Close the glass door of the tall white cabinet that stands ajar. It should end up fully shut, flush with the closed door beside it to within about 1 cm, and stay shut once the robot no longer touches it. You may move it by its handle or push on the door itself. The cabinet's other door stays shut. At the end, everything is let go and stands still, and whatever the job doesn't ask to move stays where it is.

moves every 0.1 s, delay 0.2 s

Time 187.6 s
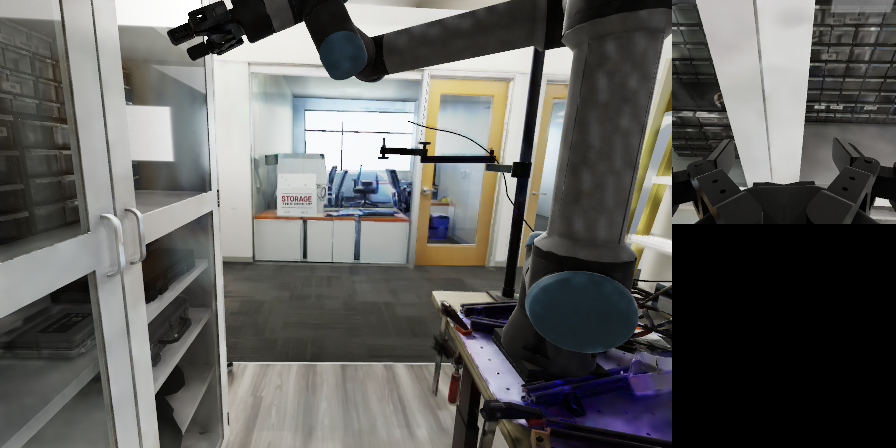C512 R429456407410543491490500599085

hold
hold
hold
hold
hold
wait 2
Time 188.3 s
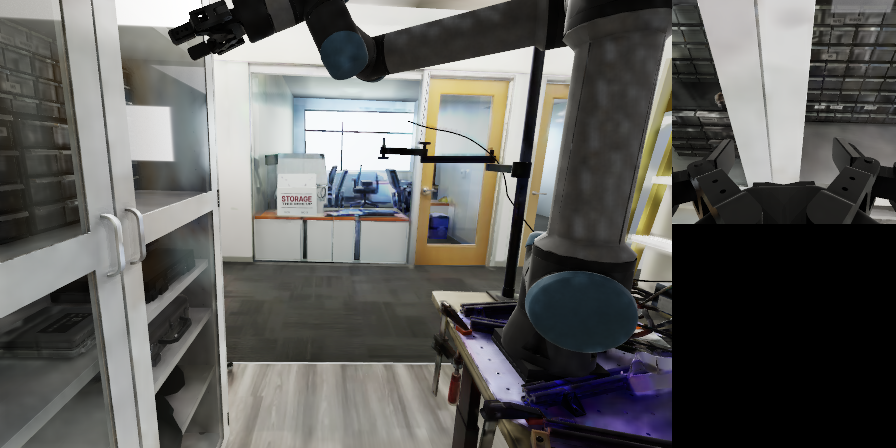C512 R430456406410542491490500599085

hold
hold
hold
hold
hold
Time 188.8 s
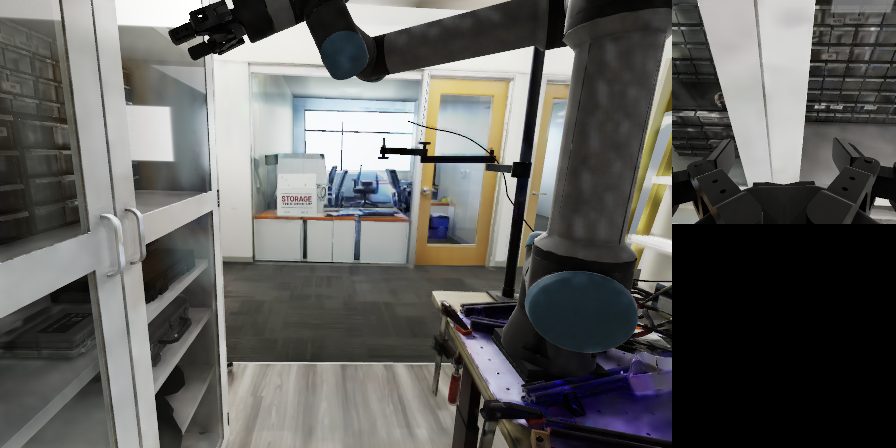C512 R430456406410542491490500599085

hold
hold
hold
hold
hold
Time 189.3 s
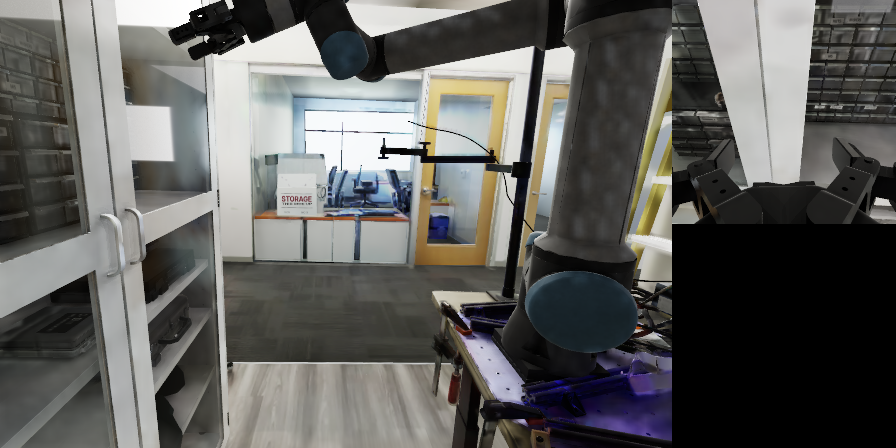C512 R430456406410542491490500599085

done
